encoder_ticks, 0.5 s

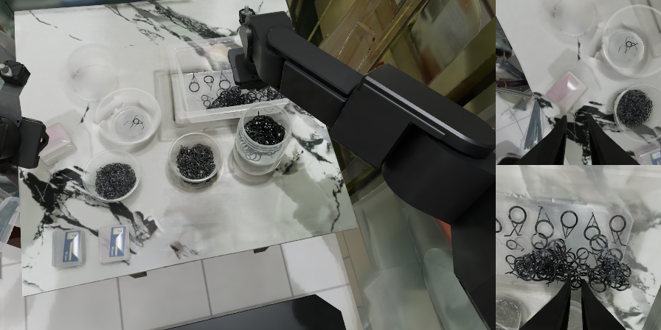R joints -64 5 73 -42 -68 -32 75, 603 -87 64, 7 -1 -100, 4 -100 1, 11. L joints 67 -52 -86 84 79 7 -49, 529 296 118, 38 -18 -91, -43 -90 0, 22. Camera 215 79 718, 32 -17 -93, -21 -97 10
1316,2109,2876,1574,1274,1683,2900,11,2812,1453,1064,3001,2951,2131,1488,22

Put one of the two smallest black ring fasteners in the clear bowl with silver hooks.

1272,2099,2911,1431,1282,1705,2885,5,2812,1453,1064,3001,2951,2131,1488,22
